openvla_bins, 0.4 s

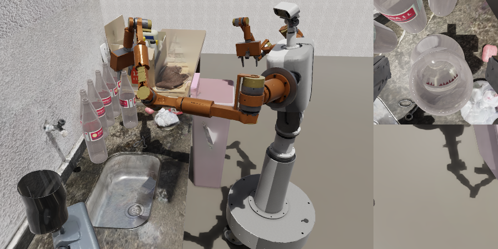R 427 -404 1819, 19 88 43, -86 -7 51, 84. L -314 -247 1348, -26 66 70, 61 -46 65, 60. Base. Head 36 38. Camera 862, 0 -83 -56

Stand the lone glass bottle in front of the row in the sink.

128 128 128 128 128 128 255 128 128 128 128 128 128 53 128 128 128 128 128
